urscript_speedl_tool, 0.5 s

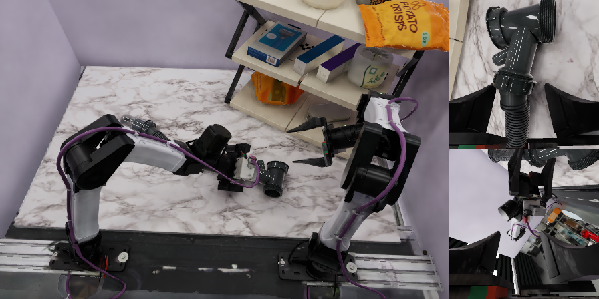R 187 661 498, -86 48 14, 17 55 -82, 74. L 59 834 529, 79 59 13, -18 43 -89, 85. Camera 871, 0 81 59, 100 0 0

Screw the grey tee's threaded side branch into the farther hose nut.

speedl(in_tool([0.000, 0.000, 0.000, 0.00, 0.00, 0.00]), a=5) # right
rq_move(33) # right
speedl(in_tool([0.064, -0.009, -0.107, 0.00, -0.01, -0.01]), a=5) # left
rq_move(0) # left
